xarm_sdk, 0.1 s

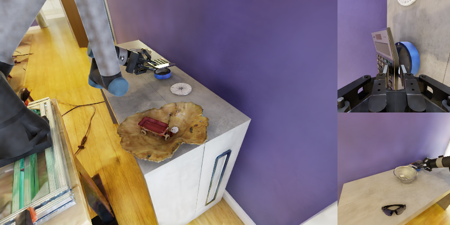R 559 211 76, 86 0 -51, -51 0 -86, 20. Camera 212 -523 443, 38 65 -65, 84 -54 -5
arm.set_servo_cartesian([558.9, 210.9, 76.2, -120.8, -0.2, -90.1])
arm.set_gripper_position(202)

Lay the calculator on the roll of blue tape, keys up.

arm.set_servo_cartesian([560.3, 211.7, 56.1, -120.7, -0.2, -90.1])
arm.set_gripper_position(0)
